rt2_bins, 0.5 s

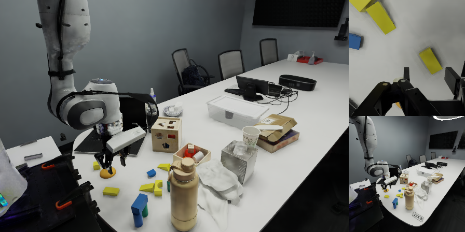R 336 -26 128, 0 1 -100, -99 -15 0, 55. Camera 118 -644 648, 57 69 -44, 77 -64 -1

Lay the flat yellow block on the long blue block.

0 114 139 103 128 127 181 94
